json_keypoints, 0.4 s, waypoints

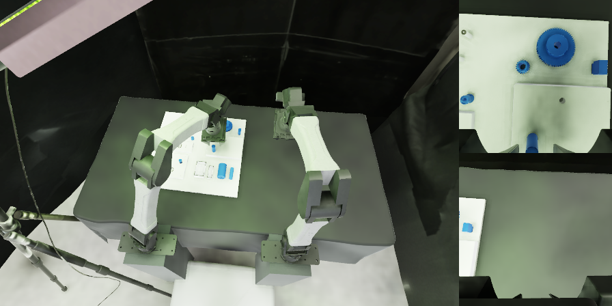R 378 -212 151, 50 0 -86, 0 -100 0, 32. L 390 47 67, 36 -2 -93, -2 -100 1, 42. Camera -170 -43 932, 52 3 -86, 6 -100 1
{"right": {"points": [317.7, -212.7, 254.9, 377.9, -186.0, 151.2, 378.1, -238.3, 151.1]}, "left": {"points": [346.4, 48.9, 178.5, 389.5, 15.7, 67.1, 390.8, 77.4, 66.3]}}

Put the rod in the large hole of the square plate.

{"right": {"points": [317.5, -212.7, 254.9, 377.6, -186.2, 151.1, 377.9, -238.1, 151.0]}, "left": {"points": [344.2, 51.9, 153.2, 384.7, 20.4, 40.4, 385.6, 82.5, 40.5]}}
